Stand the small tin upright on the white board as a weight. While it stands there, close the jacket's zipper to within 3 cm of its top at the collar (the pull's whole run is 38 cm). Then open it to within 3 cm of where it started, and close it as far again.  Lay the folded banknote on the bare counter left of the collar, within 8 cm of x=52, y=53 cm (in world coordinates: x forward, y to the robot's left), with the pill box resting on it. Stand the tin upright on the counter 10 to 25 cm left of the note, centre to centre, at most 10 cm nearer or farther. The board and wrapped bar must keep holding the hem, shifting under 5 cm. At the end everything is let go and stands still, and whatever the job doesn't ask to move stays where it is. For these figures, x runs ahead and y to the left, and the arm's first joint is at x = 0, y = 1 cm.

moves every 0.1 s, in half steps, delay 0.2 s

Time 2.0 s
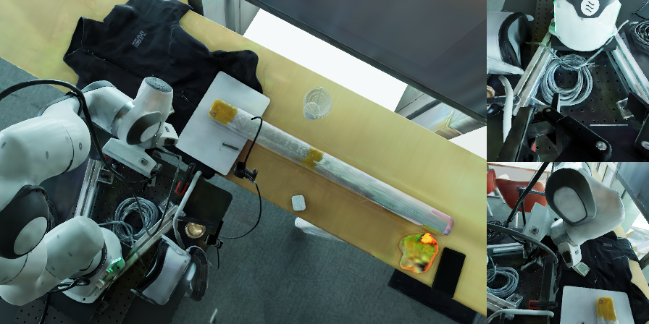C582 R417825279466569436411498546089e391687260

R499504506e502500500
R497502505
R496502503
R496500501
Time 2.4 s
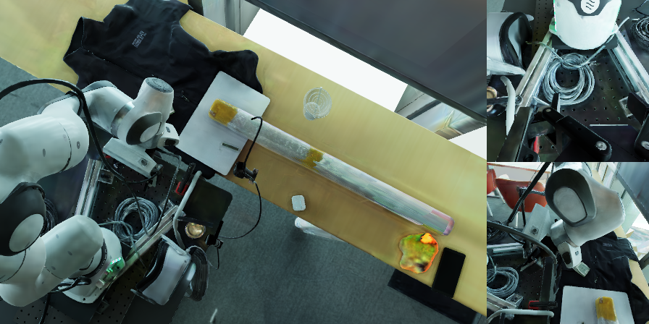C582 R418825279466570437412500547089e390688261

R496500501
hold
hold
hold
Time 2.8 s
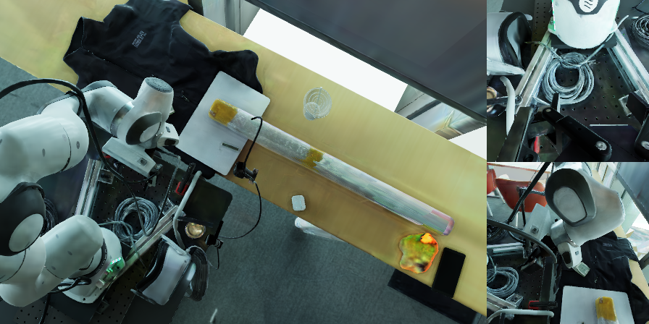C582 R418826279466570437412501548089e390688261

R518508499495500505484
R540516495490502510484
R583530489478502516487
R622540480465502520500
R654552476454502527500
